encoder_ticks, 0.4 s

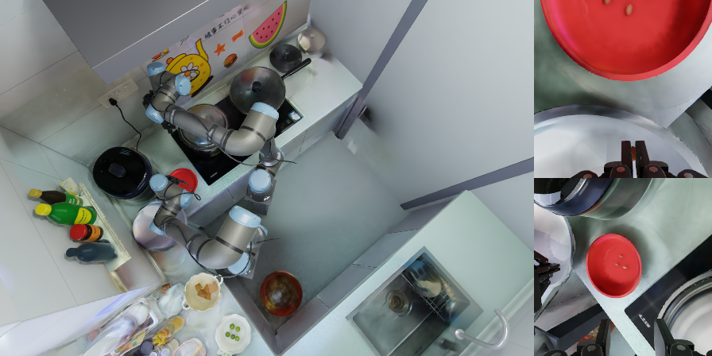R joints -103 -98 -81 -103 117 -23, 483 -332 349, -6 47 -88, 11 -87 -47, 40. L joints -105 -94 -117 -56 100 72, 438 5 139, 8 14 -99, -100 -5 -8, 6. Camera -124 130 1582, 6 -26 -96, -97 -24 0
878,938,1122,873,3375,1784,40,856,981,714,1410,3190,2870,6

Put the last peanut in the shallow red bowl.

878,938,1122,873,3375,1784,40,744,872,784,1418,3090,2882,6
